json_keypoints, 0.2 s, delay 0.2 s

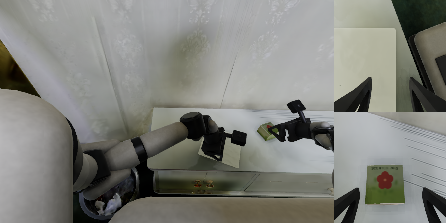R 497 -401 508, 68 23 -70, 33 -94 2, 79. L 390 -142 481, -18 -45 -88, -93 37 0, 47. Base. Camera 67 58 1044, 70 0 -72, 1 -100 0
{"right": {"points": [416.4, -428.7, 592.2, 481.0, -354.9, 507.2, 513.8, -448.0, 508.7]}, "left": {"points": [411.6, -88.1, 585.9, 359.6, -129.1, 480.5, 421.4, -153.9, 480.6]}, "base": [0.0, 0.0, 0.000]}

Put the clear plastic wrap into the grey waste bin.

{"right": {"points": [399.0, -452.9, 623.2, 463.2, -378.4, 538.1, 497.0, -473.0, 540.0]}, "left": {"points": [411.1, -87.9, 570.1, 359.1, -128.8, 464.7, 420.4, -153.3, 464.5]}}
